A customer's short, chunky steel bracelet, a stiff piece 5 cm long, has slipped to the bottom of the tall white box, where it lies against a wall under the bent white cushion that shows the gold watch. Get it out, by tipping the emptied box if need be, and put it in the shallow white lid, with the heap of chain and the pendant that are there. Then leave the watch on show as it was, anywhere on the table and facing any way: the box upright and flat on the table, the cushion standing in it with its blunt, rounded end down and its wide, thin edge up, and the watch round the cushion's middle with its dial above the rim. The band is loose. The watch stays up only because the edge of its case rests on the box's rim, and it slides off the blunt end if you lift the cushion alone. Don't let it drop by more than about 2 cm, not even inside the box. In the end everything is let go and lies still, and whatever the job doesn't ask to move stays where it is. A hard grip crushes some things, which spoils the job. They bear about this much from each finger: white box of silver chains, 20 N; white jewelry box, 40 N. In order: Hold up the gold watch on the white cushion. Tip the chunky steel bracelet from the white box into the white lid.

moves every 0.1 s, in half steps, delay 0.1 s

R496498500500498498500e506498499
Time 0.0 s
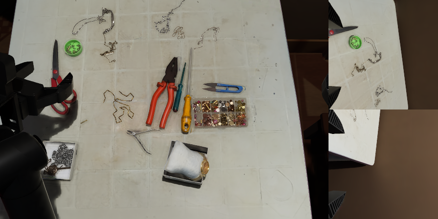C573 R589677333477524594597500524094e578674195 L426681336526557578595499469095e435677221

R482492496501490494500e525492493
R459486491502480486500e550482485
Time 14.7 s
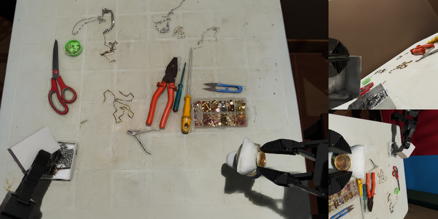C573 R538670279416550522525500597032e626632187 L420687288535506593448584514002e432655161

L457490521482498462498
L449488520479496451498
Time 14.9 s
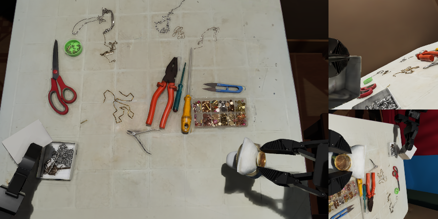C573 R538670279416550522525500597032e626632187 L416685290535506593460591509002e424653163

L449492520480498449498e426486530
L454500517480498449498e428482532
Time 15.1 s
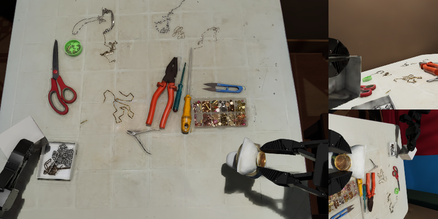C573 R538670279416550522525500597032e626632187 L411683293535506593478598502002e417653166

L508504505471516456498
L555496498468532464498
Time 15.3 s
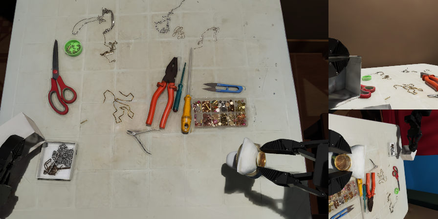C573 R538670279416550522525500597032e626632187 L409682294538507592496600494002e410650169

L581488497465536470498
L593494492463536472498
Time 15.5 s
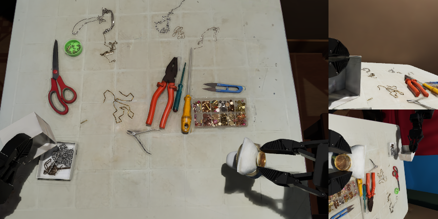C573 R538670279416550522525500597032e626632187 L415681294550512586508598482002e402646172

L610494488461536473498
L620498487459536475498
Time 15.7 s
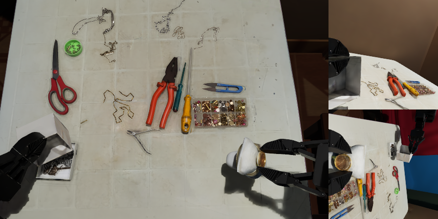C573 R538670279416550522525500597032e626632187 L425679294562517577515593467002e395642176

L628502486456534479498
L630508486456534483498
